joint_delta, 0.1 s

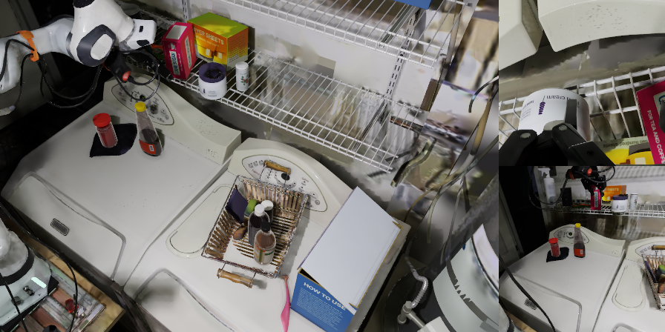R joints -16 -5 9 -107 -6 131 12, 647 -93 417, 44 -14 -88, 28 96 -2, 63. Camera -51 -902 1210, 52 36 -77, 57 -82 0

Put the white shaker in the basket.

R479608479617456563529501
